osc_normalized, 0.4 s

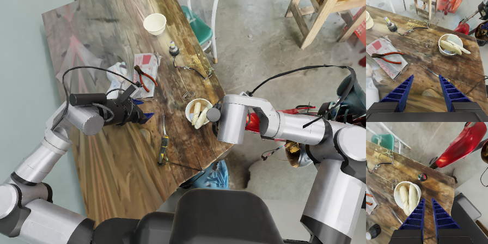R 420 -77 132, 40 -5 -92, -63 -74 -23, 20. L 457 240 162, 45 -46 -77, -71 -70 0, 70. Camera 150 1 862, 33 12 -94, 4 -99 -11

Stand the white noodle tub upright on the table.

[-0.005, -0.122, 0.082, 0.000, -0.001, 0.000, 0.60, 0.000, 0.000, 0.000, 0.000, 0.000, 0.000, -0.35]
